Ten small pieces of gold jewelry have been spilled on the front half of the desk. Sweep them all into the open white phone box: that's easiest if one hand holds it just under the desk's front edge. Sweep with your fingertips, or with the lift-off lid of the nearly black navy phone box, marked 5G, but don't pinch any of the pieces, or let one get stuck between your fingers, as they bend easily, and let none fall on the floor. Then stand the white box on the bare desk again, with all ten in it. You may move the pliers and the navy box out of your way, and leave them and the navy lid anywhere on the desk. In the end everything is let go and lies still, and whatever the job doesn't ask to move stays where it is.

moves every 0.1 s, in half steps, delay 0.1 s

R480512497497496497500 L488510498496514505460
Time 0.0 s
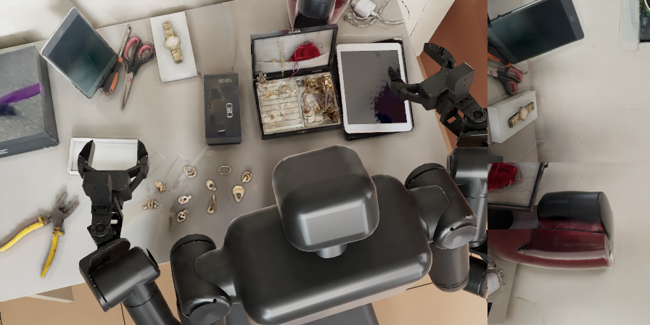C575 R588820397448525581584499554095e618845278 L432822349500525597600499500095e469844231

R460524493492494493500 L479522495490530509460
R446532490490492492500 L463532492487534513460
R444530490490490492500e538486513 L463532492487532513460e411448470
R444530490490490492500e540486520 L465532492487532513474e414448479
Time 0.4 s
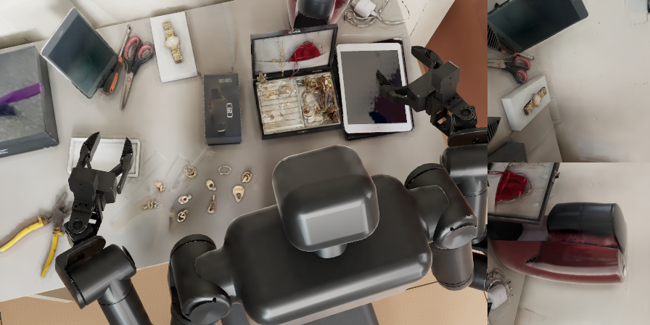C575 R579825396445533577581499558095e621844281 L428826348521532592597506476049e456838227

R449532489490492492500 L467532491485534512484
R444530490490492492500 L465532492487534513494
R442524491492492493500e518498540 L467530493487534513500
R442522489494492494500e516498539 L467532491488534511500
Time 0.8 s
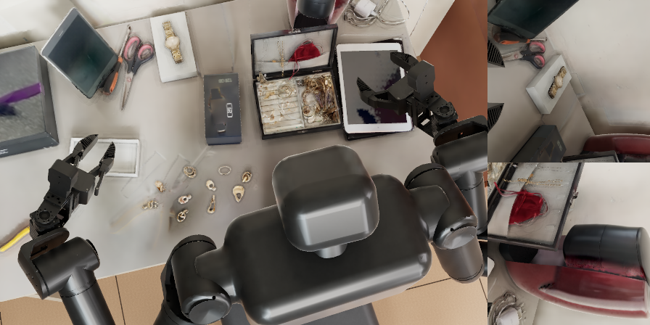C575 R568832394444541572579499562095e625844286 L422832346540543581586512451033e441829227

R449526489492494493500 L467530493488534511500
R444524490491494495500 L466530495487534513500
R441518488495494496500e490510543 L468528495487534513500
R439518486495496496500e486508535 L468528495488534511500
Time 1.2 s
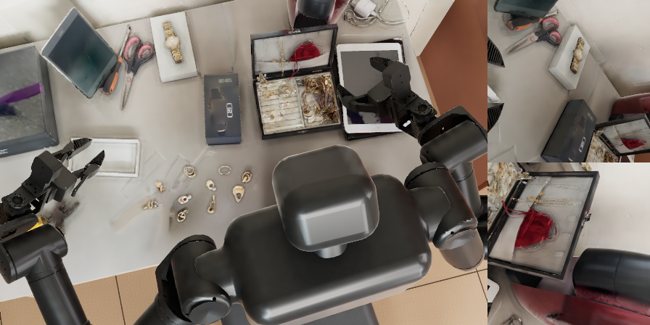C575 R558837392444547568577499564095e624845294 L417837344555553564570513429033e428820233

R445522488493498496500 L466528495490534511500
R442516489 L466528495489534513500
R441516487496500499500 L466528495487534513500
R442518485 L466526495487534513500
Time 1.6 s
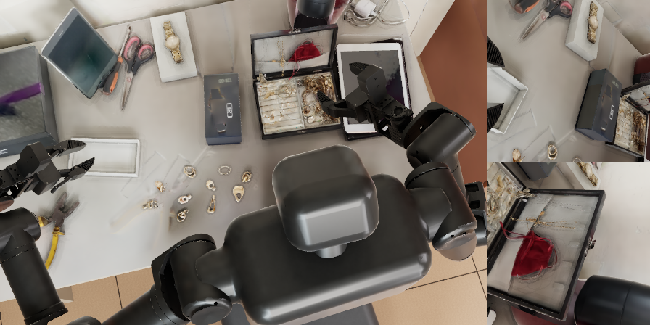C575 R548841389446551566577499564095e618848300 L411843343564563544548512413033e417811243

R438514483496502499500 L466526495489534513500e455432565
R439516481496504499500e475506525 L466526495490534511500e465450573
R444514485496504499500 L463528492487532513500
R444512485497504501500 L466526499489532513500
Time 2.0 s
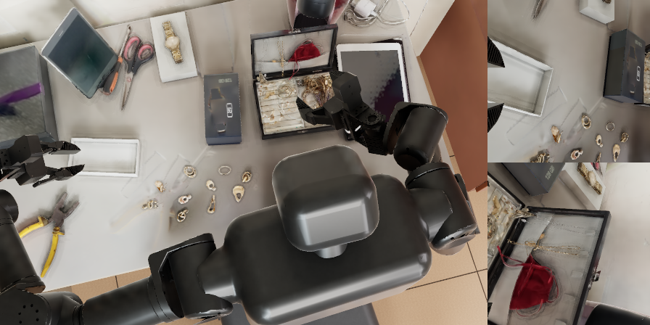C575 R537844387449553567579499561095e610850302 L404849340566572520523506403033e411802257

R439512481497506501500 L470518507492534512500
R439510480499508502500 L467518504492534512500
R436508476499506502500e472504501 L457524490486538516500e491414621
R439510475500506500500e482502504 L456518485489528515500e498426611
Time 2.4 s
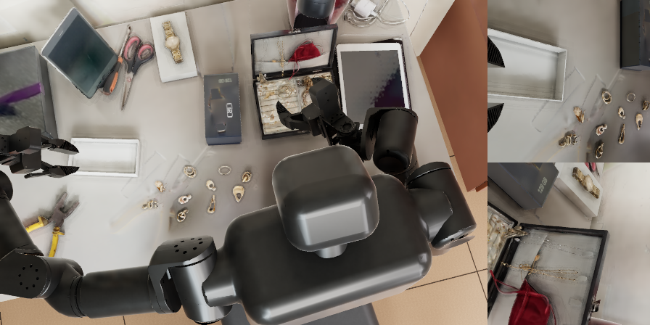C575 R525845383452553571583500556095e601852302 L403853341567574506504504400033e410800272

R440510478500508500500 L451506483490520516500e500436589
R438508477499508502500 L444494483494512519500e500444563
R436508476499508502500e477502505 L446488486496506518500e499456542
R438508477502508501500e485500514 L461488491498502512500e499472521
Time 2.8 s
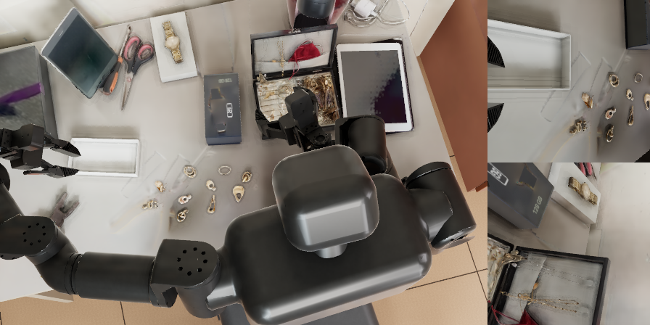C575 R514847380458552574587500549095e596853301 L399855340564577497495501400033e410794282

R440510478502508501500 L485496495498500506500
R441510476502508501500 L498500499
R439508475499508502500
R461506483e487498521
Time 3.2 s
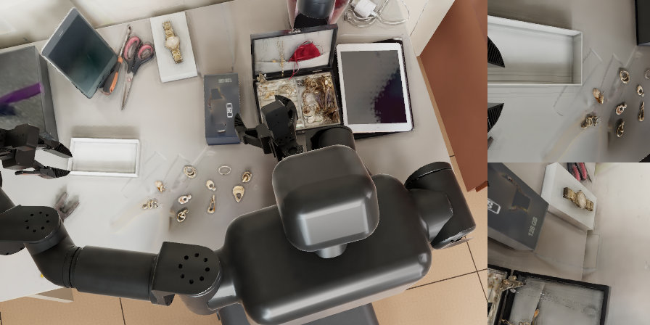C575 R503849376463551578590500543095e591853302 L397854339562579497495500400033e410792284

R467504487500504500500e493498527
R468504494503506499500
R459504484502504501500
R477504492
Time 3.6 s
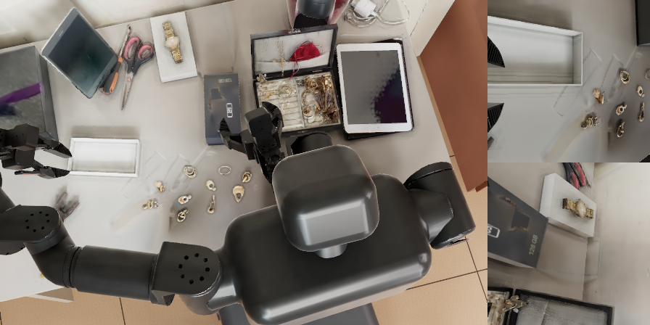C575 R497849373466550580592500539095e587853304 L397854339562579497495500400033e410792284

R482504492
R483502494500504500500
R481500494e489498515
R483502494e494498519 Le499488504
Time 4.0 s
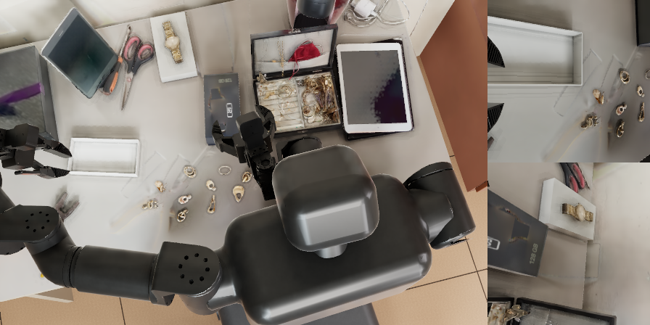C575 R494850372467551580593501537095e584853304 L397854339562579497495500400033e410791284

R488502498503502499500 Le499488504
R489502496 L497502495
R485500495
R486500497500502500500
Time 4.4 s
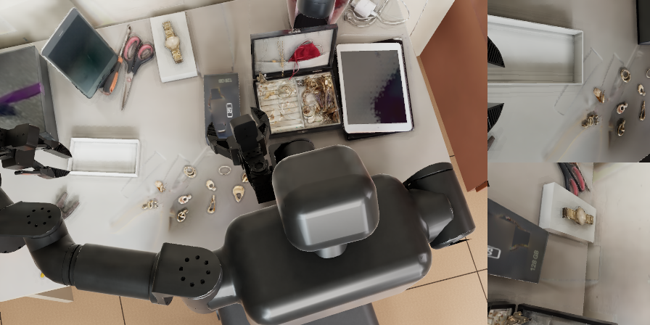C575 R491850371468550581593500537095e583852306 L397854339562579496495500400033e410791285

R492500497
R494500498
hold
hold
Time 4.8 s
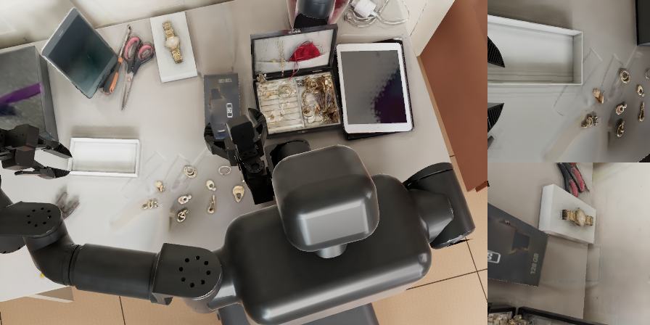C575 R490850371469550581593500536095e582852307 L397854339562579497495500400033e410790285

hold
R494510517502512501500 L510520501
R490524535504522501500 L519540500500498500500
R488530540504524499500 L525552494
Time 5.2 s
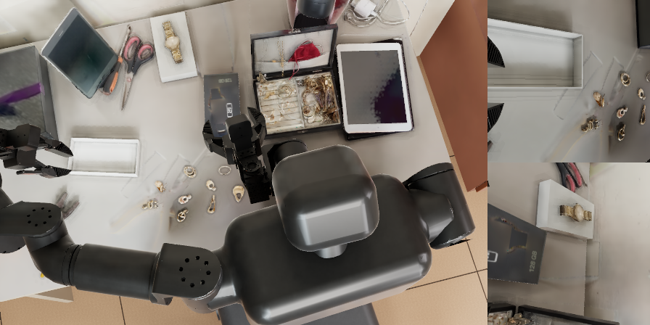C575 R490852374475549584596501528095e580851310 L399858340562579498496501400033e409791284

R488530540503524499500 L526550492498496499500
R487530540504524499500 L530548493
R487530538504522499500 L528544493
R490520522503512499500 L519530494
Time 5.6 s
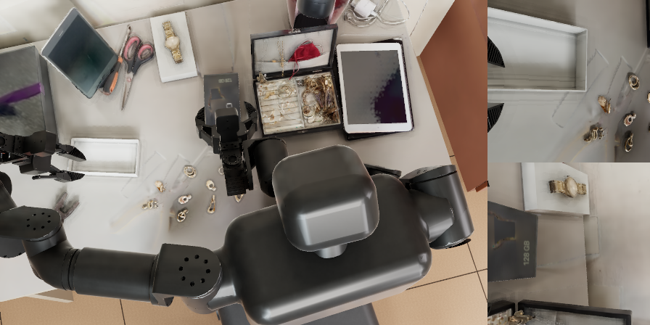C575 R488858382490547588599501511095e577849319 L404867340562579499498501400033e409792282

R496516511501506498500 L517524493
R499514504 L518524496
R499514502 L516524495
R497512501501504498500 L513520494
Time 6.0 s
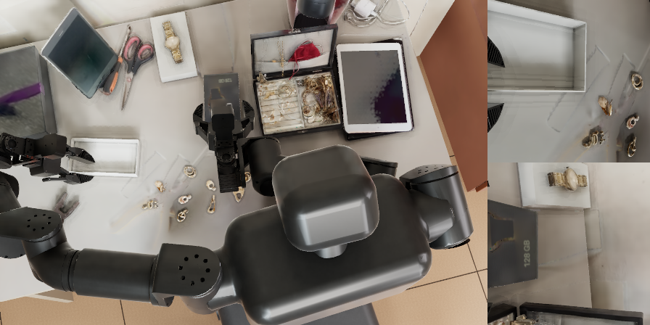C575 R487861384492547588600501509095e576848322 L408871340562579499497501400033e409792281

R497508501 L508514494
R499508502 L504508495
R499510502 L499506496
R499512502 L499504496
